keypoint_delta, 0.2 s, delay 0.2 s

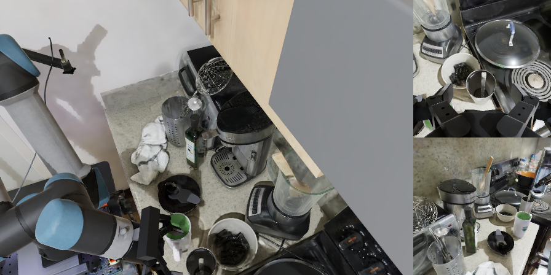R -63 690 176, 65 76 2, 3 0 -100, 84. Camera 997, 0 81 59, 100 0 0

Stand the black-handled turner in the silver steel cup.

R496494500503499504503498495
